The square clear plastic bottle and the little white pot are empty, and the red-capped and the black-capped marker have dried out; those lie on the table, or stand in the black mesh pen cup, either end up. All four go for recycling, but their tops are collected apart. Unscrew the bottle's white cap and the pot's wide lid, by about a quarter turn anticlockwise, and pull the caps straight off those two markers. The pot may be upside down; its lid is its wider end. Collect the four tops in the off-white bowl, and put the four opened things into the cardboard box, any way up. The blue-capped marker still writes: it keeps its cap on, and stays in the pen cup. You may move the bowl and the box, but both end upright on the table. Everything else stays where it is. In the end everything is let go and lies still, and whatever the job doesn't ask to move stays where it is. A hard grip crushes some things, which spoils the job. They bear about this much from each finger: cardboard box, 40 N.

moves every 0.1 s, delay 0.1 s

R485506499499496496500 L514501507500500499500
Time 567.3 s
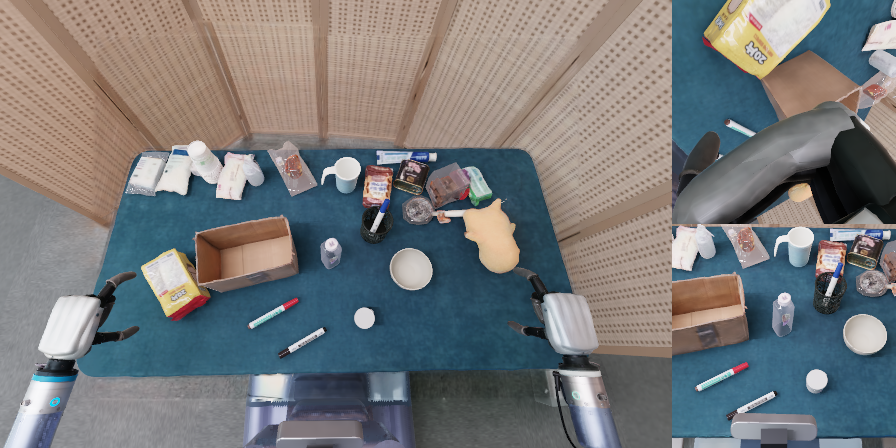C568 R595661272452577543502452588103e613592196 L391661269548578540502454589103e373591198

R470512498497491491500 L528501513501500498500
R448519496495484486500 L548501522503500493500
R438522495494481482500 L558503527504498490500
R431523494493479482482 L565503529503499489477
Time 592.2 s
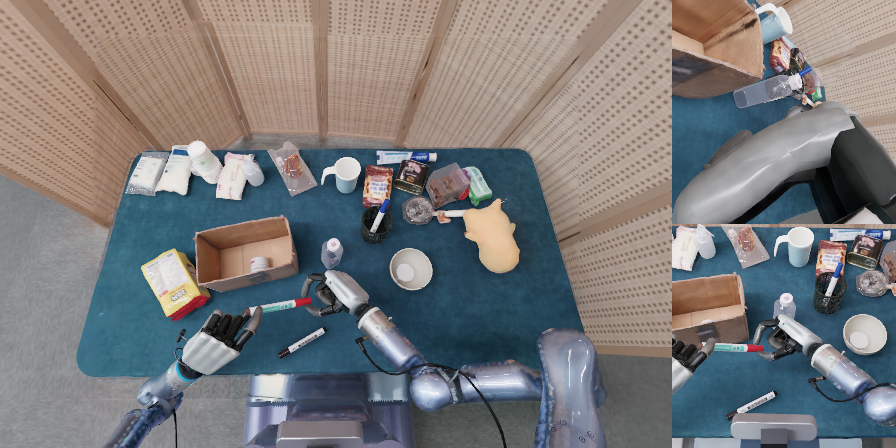C568 R481677272407522471471504596015e585622239 L456660264563540567554416500049e402647193

L500501500500500500480
L500500500500500500489
L500500500500500500489
L500500500500500500489
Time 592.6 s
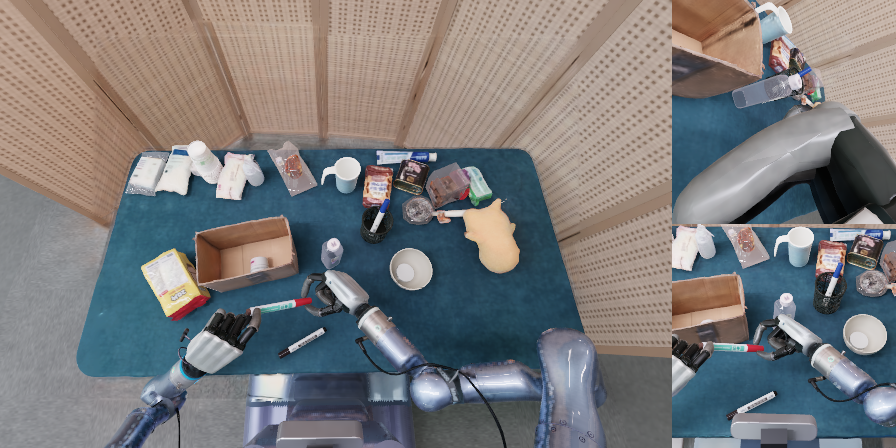C568 R481677272407522471471504596015e586622239 L457661265563540567554416500015e403648194

L500500500
hold
L500500500
L500500500
R505503501 L495497499
R509505502 L490494498
R513509504 L486492497
R518513508 L483491497
R519512507501501498490 L480490503498498501490
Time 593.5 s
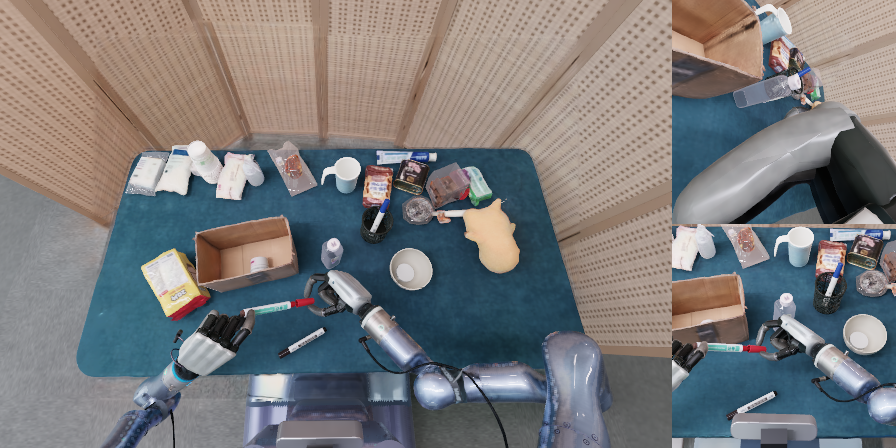C568 R484678273407522471471503596015e587622238 L453659264563540566554416500015e400646192

R518509504502499497490 L477488509496498502490
R533513510506496490490 L466485528490494505490
R545514515510493484490 L460484541486492507490
R556514521513491480490 L462486552482489509490
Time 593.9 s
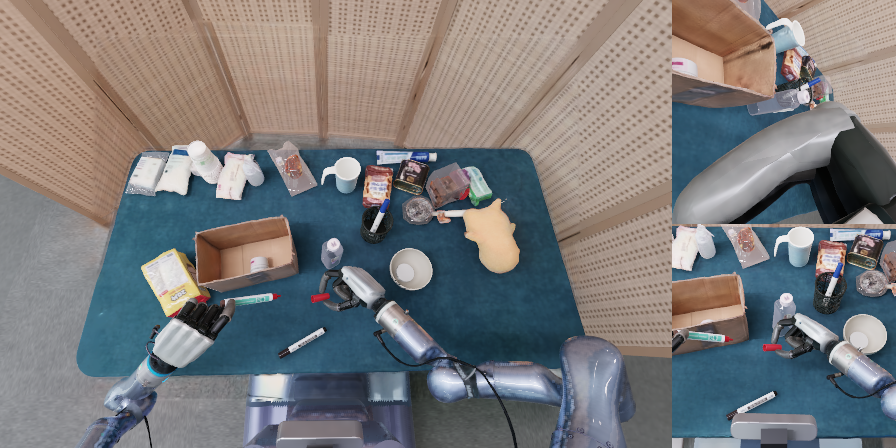C568 R494682276410532469468500595015e592617236 L443654271558549564557418511015e392638189

R558513521513490478490 L469491556480489510490
R560512522513490478490 L485501552480490510490
R560510521512490480490 L498509548480491510490
R561510521511491480490 L513518538480492509490
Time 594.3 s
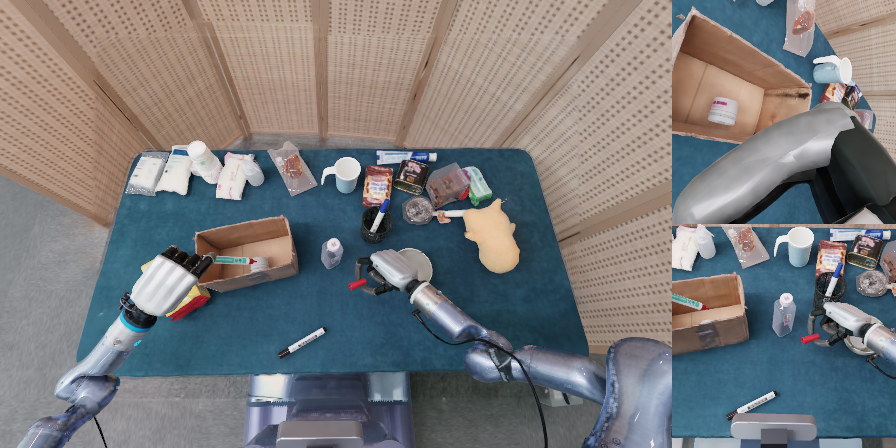C568 R518687286427560467456495589015e597604236 L433652292542573555563433541015e382626189

R560510521510491480490 L519523532481492509490
R557516519510492479490 L526530523481493508490
R556521517510492478490 L527532519481493508490
R539532510507493483490 L529540514480493508490
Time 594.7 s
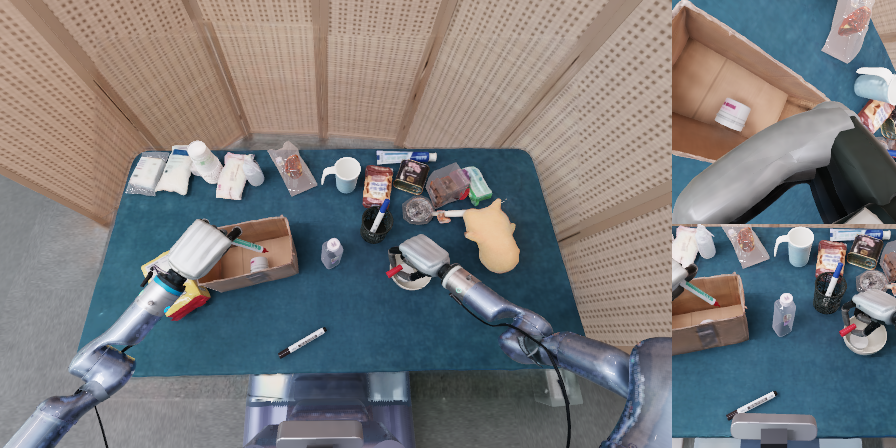C568 R542692295452583472444496583015e597597236 L440662304526589536564456563015e382625197

R525540506505495487490 L529545511480492508490
R508536498502497493490 L523550507482493507490
R503527497 L517550504484494506490
R500514498 L507541502489495505490
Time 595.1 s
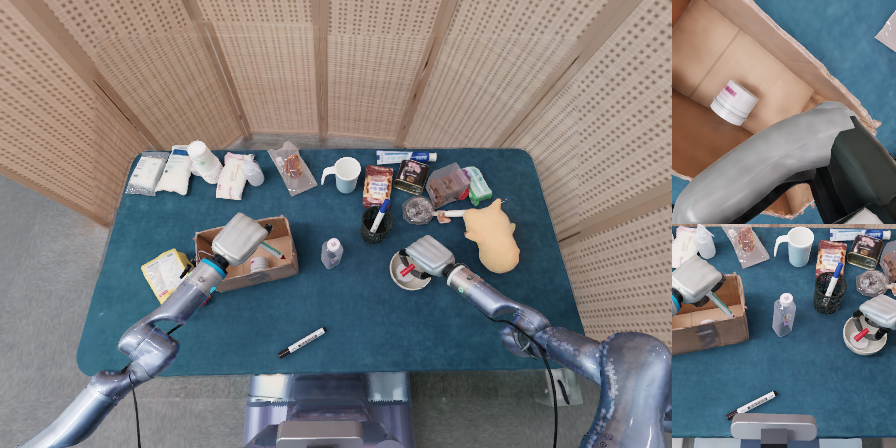C568 R551705298467591475440500580015e596604237 L450681309514598514560480578015e389635206

R500506497 L503529500493497503490e509506512
R501501498 L500514501497499501490e500498508
R501502498 L498505501500501503490
R501501499
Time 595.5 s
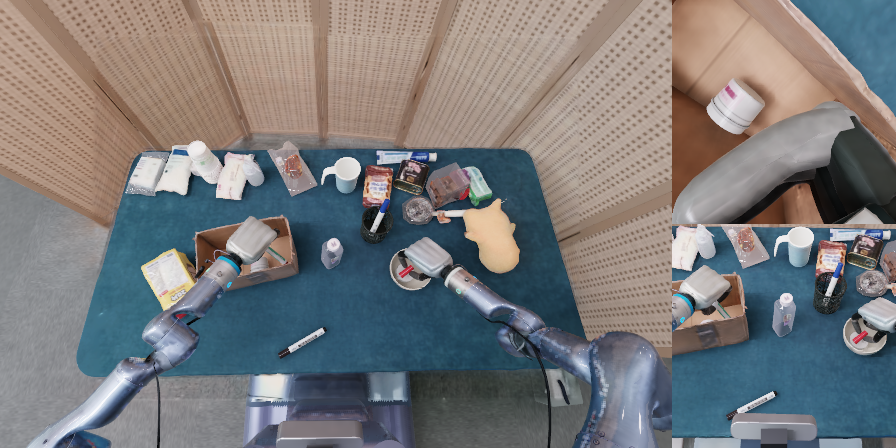C568 R551707297467591475439500580015e595607238 L451691309510599505557489581015e394639210

hold
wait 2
R500500500500500500517 L501500500500500500517
R500500500500500500517 L501500500500500500517
R500500500500500500513 L501500500500500500513
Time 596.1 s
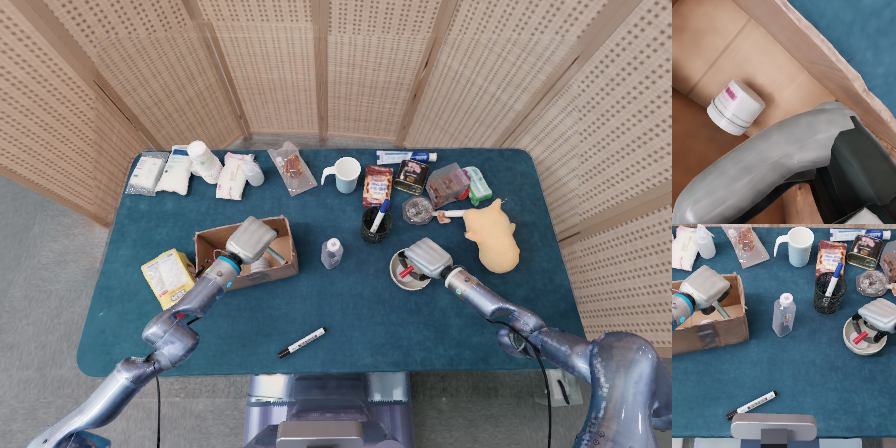C568 R551707297467591475439500580018e595607237 L451691309510599506557490581018e394639210

R500500500500500500505 L501500500500500500505
hold
hold
hold
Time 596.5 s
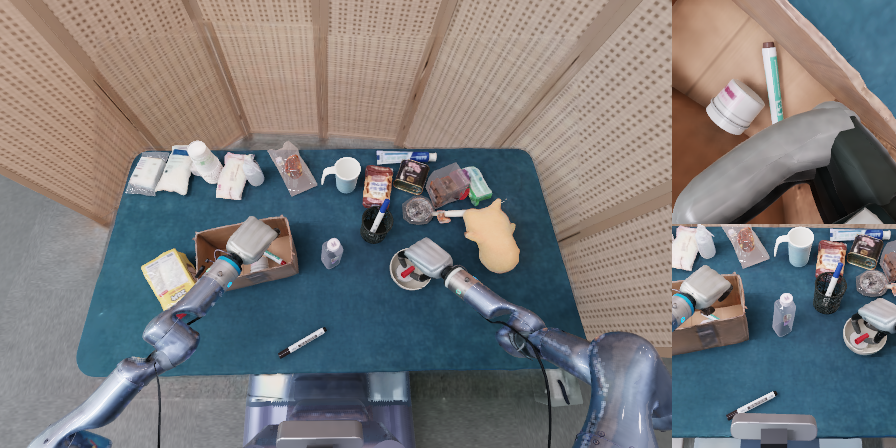C568 R551707297467591475439500580021e595607237 L451691309510599506557490581022e394639210

R498487498505498504500 L500492500500506500500
R496474496510497508500 L500485499500511501500
R488462487516496514500 L498475497500518502500
R480455479520495517500 L499469493499523502500
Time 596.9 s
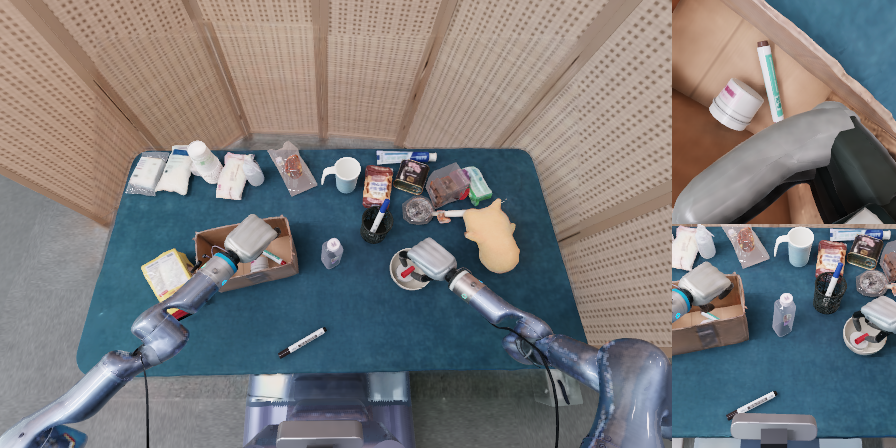C568 R549700296461590483437487577021e598607234 L452686308511599504566490574022e388628216

R474455472522495519510 L500466486500527504500
R472457471522495520510 L502468477500529505500
R471460469521494520519 L506477467499530505500
R471461470522494520516 L507485463500530505500
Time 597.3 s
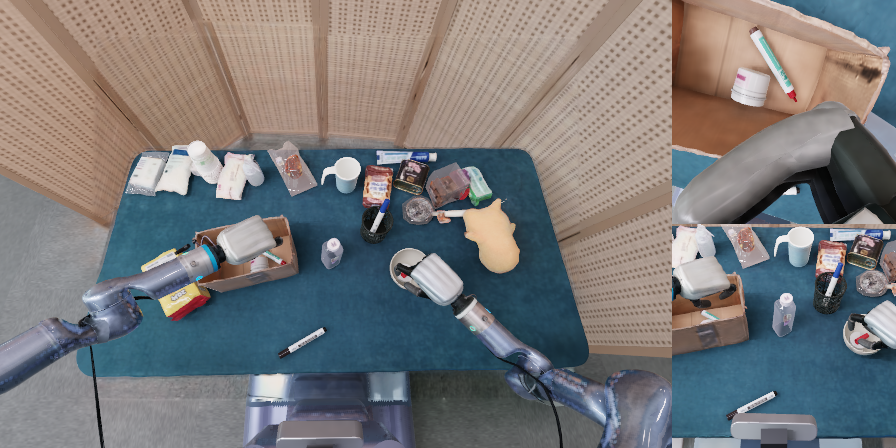C568 R539683285439579505440450562030e601616224 L454674301508600499589494545022e383595230

R470462469522493519511 L510496464500530504509e511485514
R468463468522493519505 L511503469500530503509e514499518
R470465471520494518500 L512513473500531502510
R472467473518494516500 L513519472498531502508
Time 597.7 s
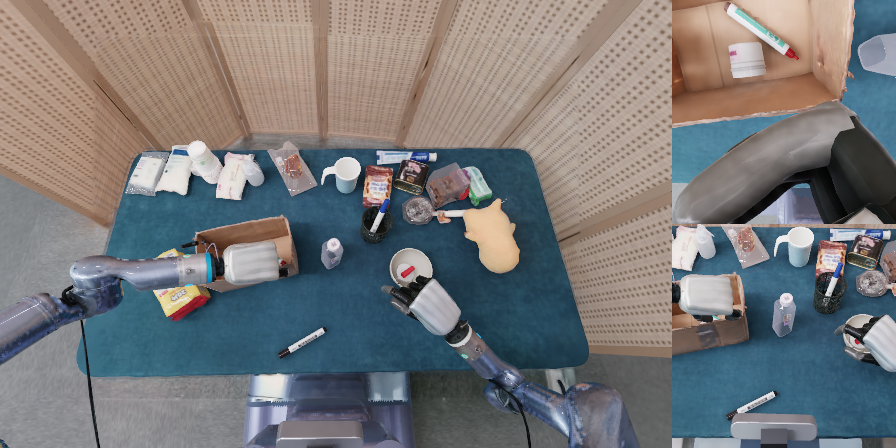C568 R528668273420557519452420537040e596630218 L459673287502600497600498503028e388588238

R481475481513496512500 L513527470498530502506
R486482487509497508500 L513531467498530501500
R493491495505499504500 L513537463497530501500
R498496498e499504493 L513540461497530501500
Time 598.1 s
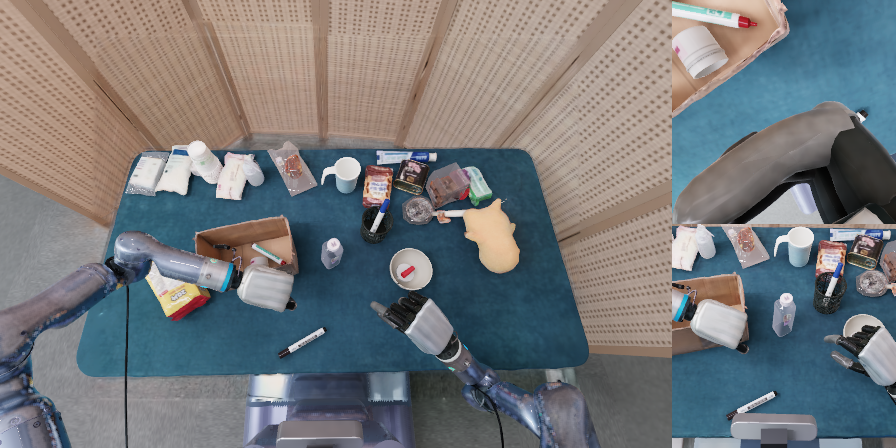C568 R521659265412541523463409520040e590638217 L465684274498600495592500461032e400598249

R500499501e502502492 L512539462498528501500e539541513
L510535464498525501500
L508525475499518501500
L505517482499512501500
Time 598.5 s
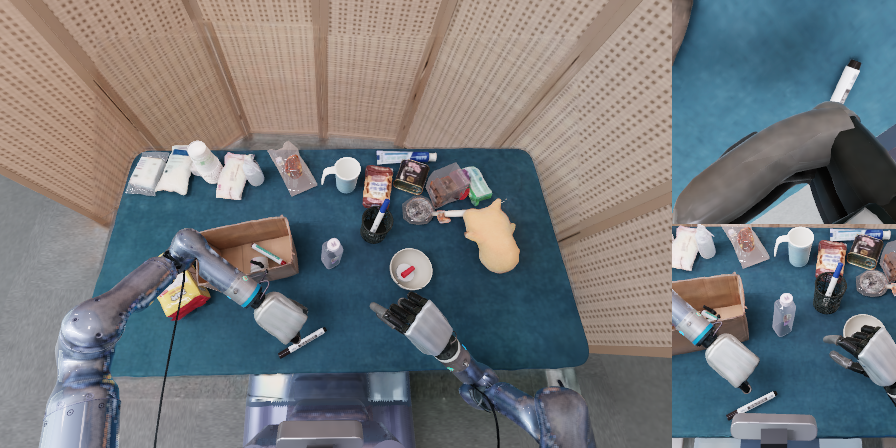C568 R520659265411540523464409519040e589639216 L470698260495600494572500430032e414612254

L501508492499505501500
L499503497
hold
hold
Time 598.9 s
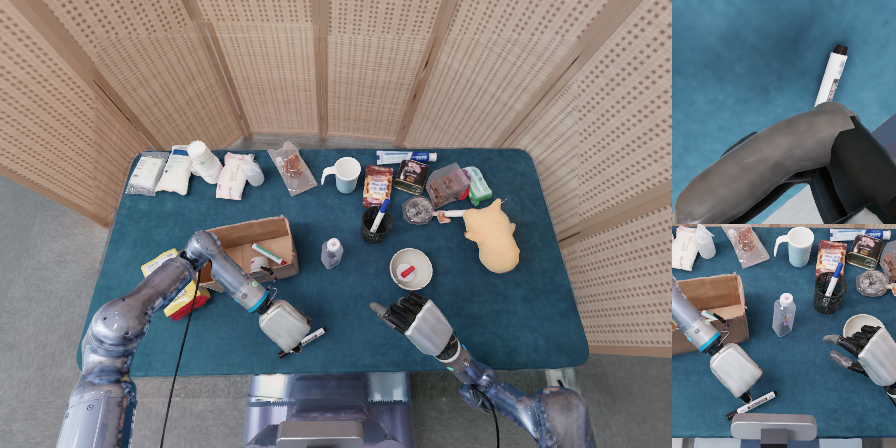C568 R520659265411540523464409519040e589639216 L471701257494600494566499425032e420616255

hold
L503508494
L507515487
L511526479
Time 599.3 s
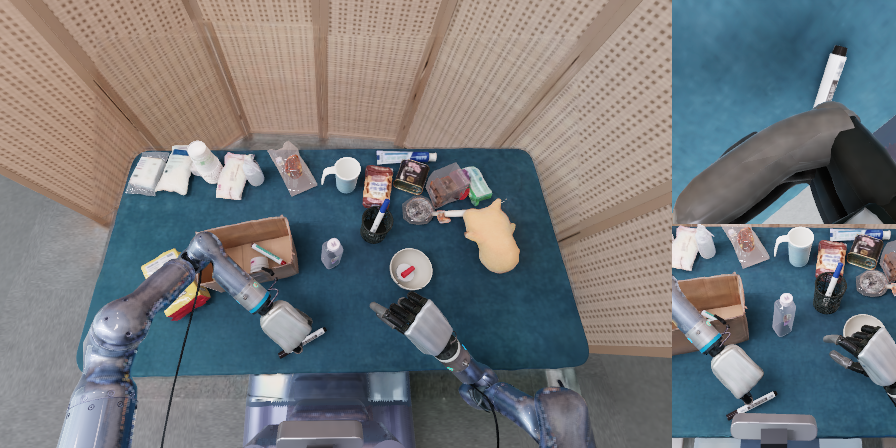C568 R520659265411540523464409519040e589639216 L472703256494600494566500425032e420617254

L512534477
L507530484
L501522494
L498511500500500500465
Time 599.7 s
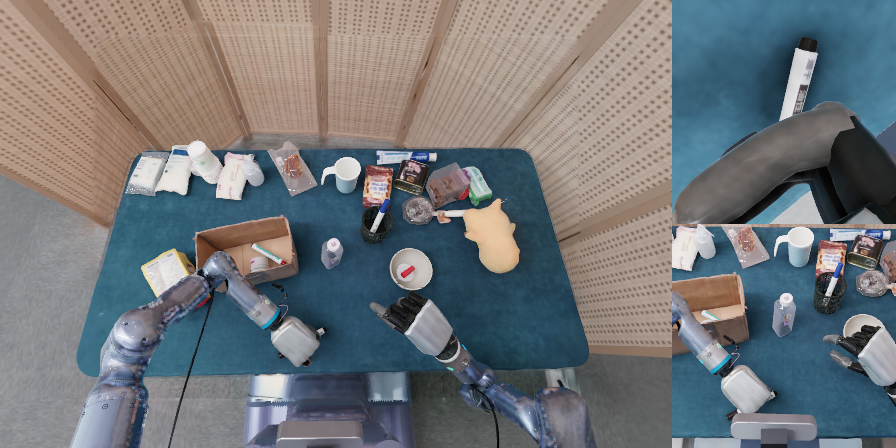C568 R520659265411540523464409519040e589639216 L476714249494600494566499425032e422624252

L498505499500500500465
L499502500500500500489
L499503500500500500489
L499503500500500500489
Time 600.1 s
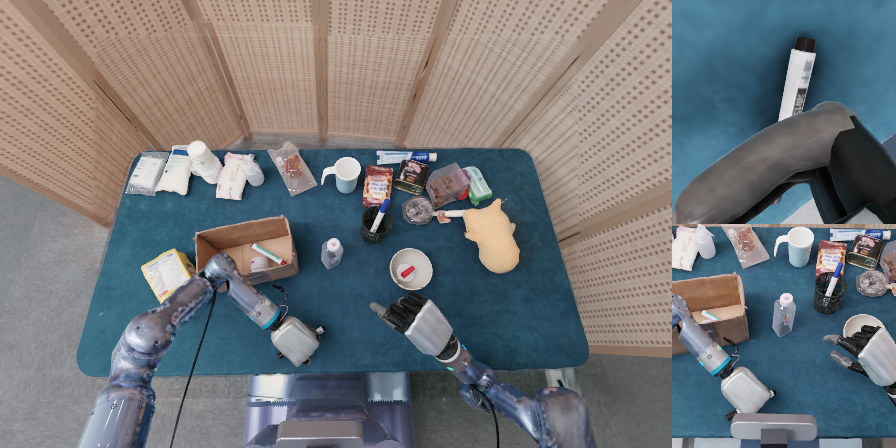C568 R520659265411540523464409519040e589639216 L476716249494600494566499425015e424627251

L499503500
L499503500
L499502500
L499502500
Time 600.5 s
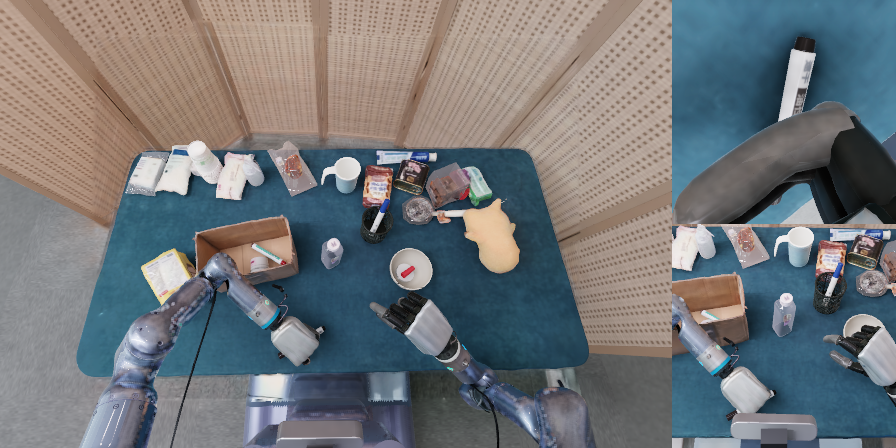C568 R520659265411540523464409519040e589639216 L476716249495600493566498425015e425628251

L499503501
L498503501
L498503501
L498502501
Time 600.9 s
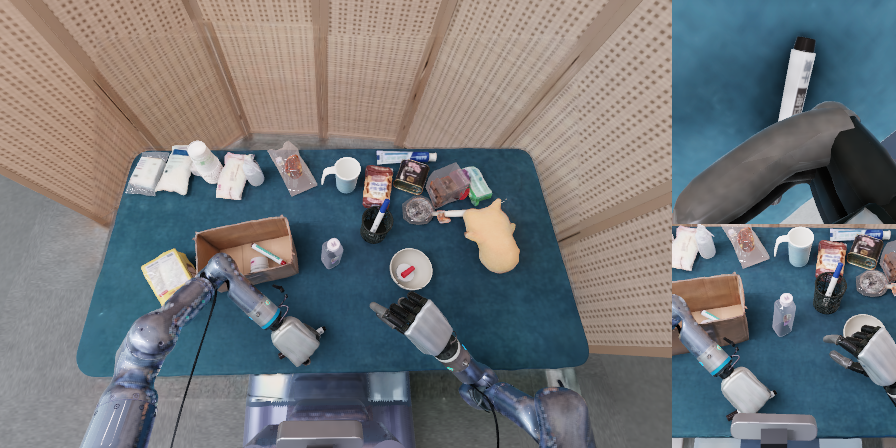C568 R520659265411540523464409519040e589639216 L476716248495600493566498425015e425628251

L498502501
L498498501
L498493501
L500483504499494501490
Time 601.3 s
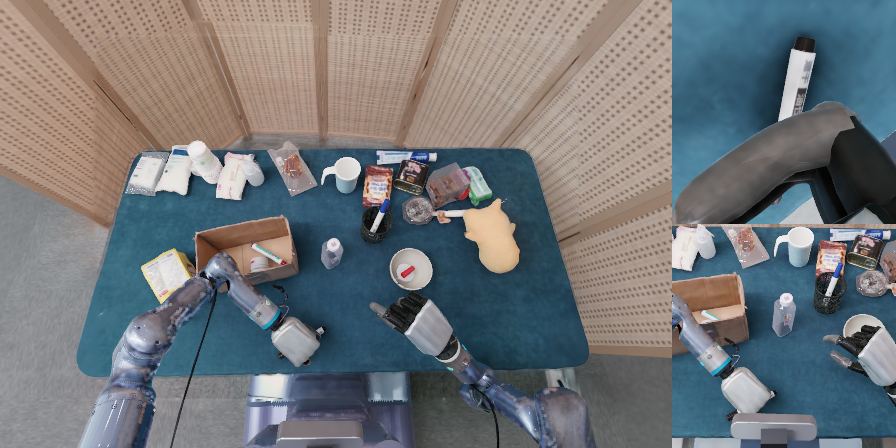C568 R520659265411540523464409519041e589639216 L476715248494600493566499425014e423626251

L503476506498488502490
L514465517496479502490
L522457526494473503490
L530454535494470503490
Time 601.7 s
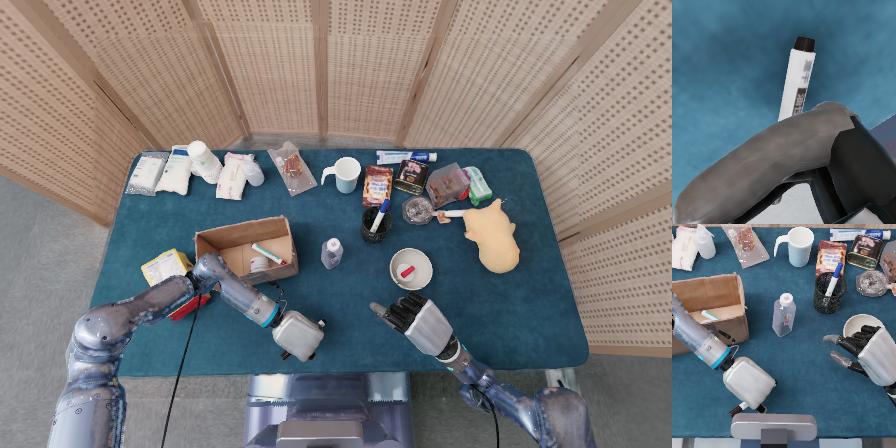C568 R520659265411540523464409519041e589639215 L479704252492599486580498441014e413615253

Re502501493 L532455536495470503490
Re502501493 L534457535495471503490
L534458534495471502490
L533461533495470502490e494477499
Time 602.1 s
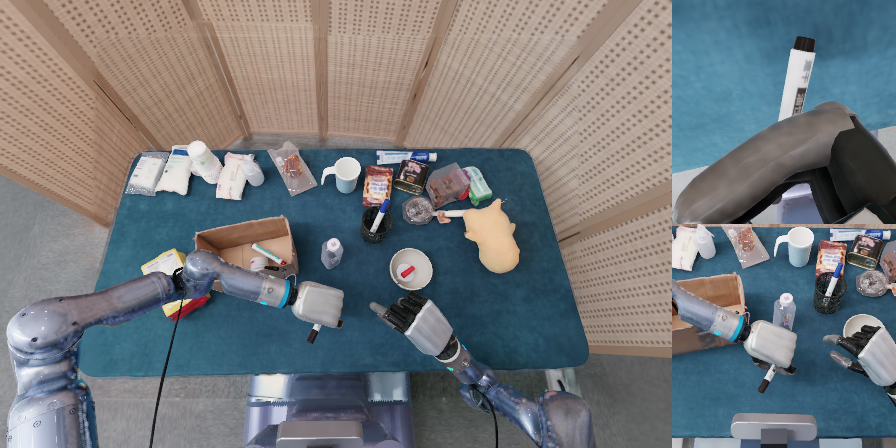C568 R520659265411540523464409519041e590639214 L492687266497596473598498480014e407601253

L531463532495470502490
L528469531497471501490
L524473528496470501490
L517481520495473501490
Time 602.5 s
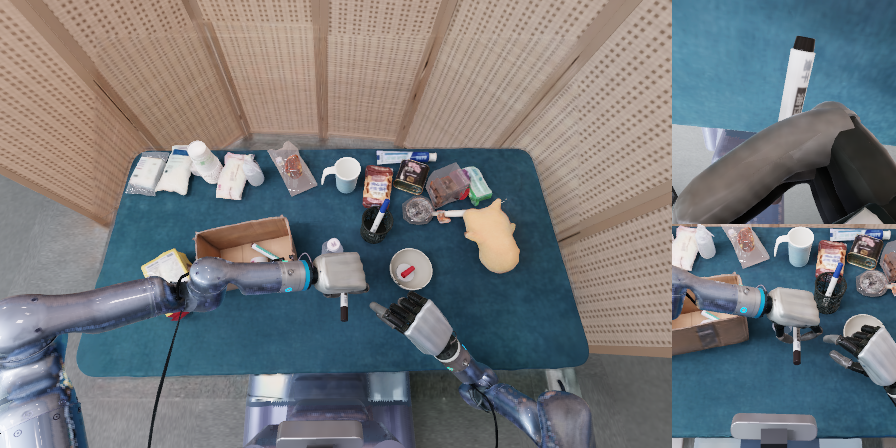C568 R520659265411540523464409519041e590639214 L503674277506594467599499517014e407594254

L512486516496476501490
L506493509496483501490
Re501501494 L504496504497488501490
Re501501494 L502498502499494501490
